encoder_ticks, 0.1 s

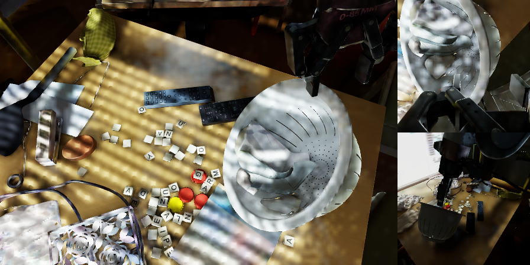R joints 2 12 15 -115 6 146 2, 639 200 273, 26 20 -94, -18 97 16, 64. Camera 852 13 554, -45 -1 -89, 1 100 -1
2069,2186,2213,736,2112,3704,2075,64

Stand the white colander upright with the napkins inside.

2069,2212,2217,732,2121,3731,2064,64
